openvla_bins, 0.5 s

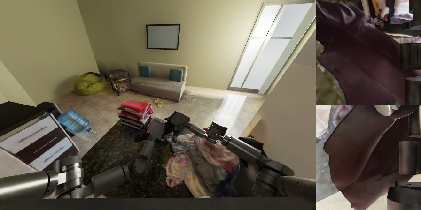R 133 169 799, 3 63 78, 28 74 -61, 6, tips -60 -81 122, -61 -98 122, -33 -101 107, -5 -90 64. L -12 209 746, -15 65 75, -7 -76 65, 3, tips -59 100 109, -54 107 107, -29 127 116, -11 105 33. Base. Camera 723, 0 -83 -56

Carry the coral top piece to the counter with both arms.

126 130 124 128 127 128 83 129 140 139 123 117 137 120 105 148 128 128 128 130 125 123 130 128 129 79 128 117 142 122 145 139 120 150 137 128 128 128 128 128 128
